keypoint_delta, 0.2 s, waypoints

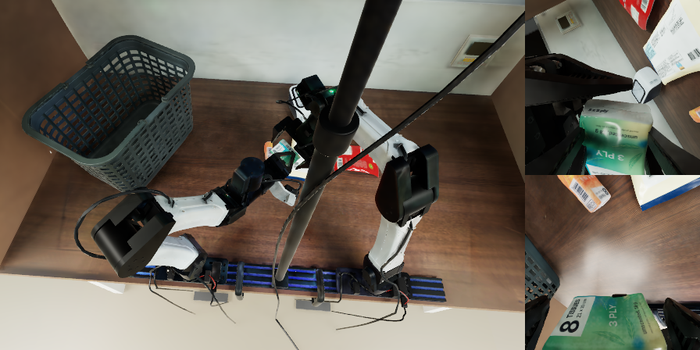R 74 730 490, -46 89 -1, 68 34 -65, 94. L 75 728 472, 63 23 74, -44 89 10, 44. Camera 913, 1 87 50, 100 -1 0

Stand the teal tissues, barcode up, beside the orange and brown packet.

R502500502497498502502501495 L501508500501499496495518501
